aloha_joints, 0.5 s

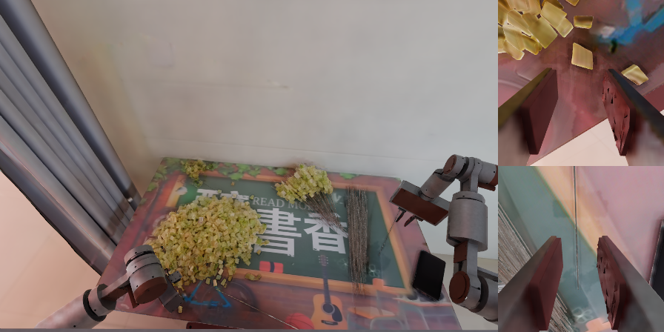R joints 131 -71 -71 -59 1 103 14, 515 -573 107, 0 0 -100, -65 -76 0, 22. L joints -86 -80 146 -114 -2 103 -10, 283 251 42, 0 0 -100, -73 -68 0, 30. Torso joints 168. Base. Camera 61 0 884, 68 0 -73, 0 -100 0
[-1.494, -1.398, 2.546, -1.987, -0.032, 1.802, -0.175, 0.35, 2.283, -1.236, -1.241, -1.028, 0.024, 1.805, 0.244, 0.26, 0.168, 0.000, 0.000, 0.000]

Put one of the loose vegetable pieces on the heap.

[-1.485, -1.416, 2.529, -1.912, -0.016, 1.737, -0.197, 0.36, 2.283, -1.236, -1.241, -1.028, 0.024, 1.805, 0.244, 0.26, 0.168, 0.000, 0.000, 0.000]
